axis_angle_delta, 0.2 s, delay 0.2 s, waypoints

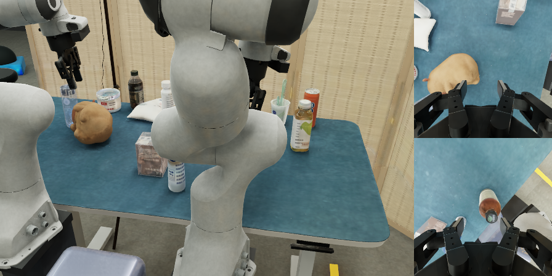R 283 -245 263, -13 14 -98, -78 -63 1, 60. L 371 301 270, 8 -13 -99, -97 -25 -4, 52. Camera -635 -405 713, 84 23 -49, 27 -96 0

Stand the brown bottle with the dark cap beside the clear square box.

right position: -3.9 0.6 -3.4; rotation: 0.21 0.20 0.96 25.8; gripper: 6.0
left position: 7.7 7.4 -8.6; rotation: -0.41 -0.11 0.91 29.1; gripper: 5.2
